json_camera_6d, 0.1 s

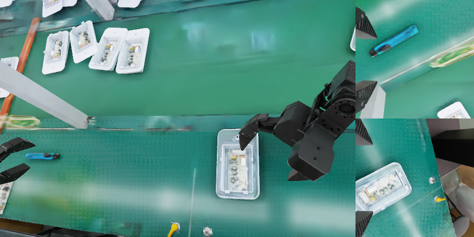R 188 101 602, -23 57 79, -83 -54 15, 108. L -446 109 817, 34 -17 92, 36 -88 -30, 74. Camera 712, -32 -35 -88
{"right": {"position": [0.188, 0.101, 0.602], "rotation": [-0.513, 0.616, -0.598, -0.828, -0.539, 0.154], "gripper": 0.108}, "left": {"position": [-0.446, 0.109, 0.817], "rotation": [-0.868, -0.437, 0.236, 0.363, -0.883, -0.299], "gripper": 0.074}}

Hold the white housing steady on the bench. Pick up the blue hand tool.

{"right": {"position": [0.177, 0.104, 0.607], "rotation": [-0.459, 0.660, -0.594, -0.872, -0.462, 0.161], "gripper": 0.108}, "left": {"position": [-0.456, 0.107, 0.822], "rotation": [-0.880, -0.386, 0.278, 0.322, -0.914, -0.249], "gripper": 0.068}}
